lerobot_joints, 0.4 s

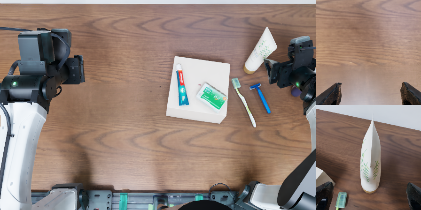R joints -27 88 56 -9 -37 -28, 411 -347 191, 81 26 -52, 31 -95 0, 75. L joints 0 75 72 -46 2 1, 358 251 253, 64 -1 -77, 0 -100 1, 61. Camera 19 13 895, 33 0 -94, 1 -100 0
{"right_j1.pos": -26.7, "right_j2.pos": 88.0, "right_j3.pos": 56.1, "right_j4.pos": -8.9, "right_j5.pos": -37.3, "right_j6.pos": -27.8, "right_grip.pos": 80, "left_j1.pos": -0.2, "left_j2.pos": 75.0, "left_j3.pos": 72.0, "left_j4.pos": -46.4, "left_j5.pos": 1.6, "left_j6.pos": 0.6, "left_grip.pos": 65}

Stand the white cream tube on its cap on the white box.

{"right_j1.pos": -19.5, "right_j2.pos": 100.1, "right_j3.pos": 62.7, "right_j4.pos": -1.0, "right_j5.pos": -30.8, "right_j6.pos": -22.2, "right_grip.pos": 81, "left_j1.pos": -0.2, "left_j2.pos": 75.0, "left_j3.pos": 72.0, "left_j4.pos": -46.4, "left_j5.pos": 1.6, "left_j6.pos": 0.6, "left_grip.pos": 63}
